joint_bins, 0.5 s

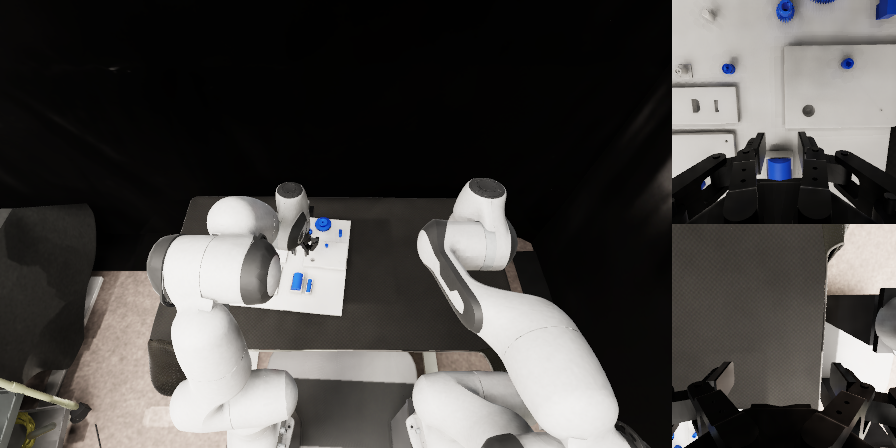R joints -1 -41 0 -154 0 111 45, 320 -251 308, -3 1 -100, -100 1 3, 85. L joints 6 13 -15 -136 6 150 -54, 505 160 101, 2 -1 -100, -9 -100 1, 30. Camera -154 41 1202, 57 0 -82, 0 -100 0

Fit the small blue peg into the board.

128 128 128 128 128 128 128 255 110 151 129 160 136 119 108 91
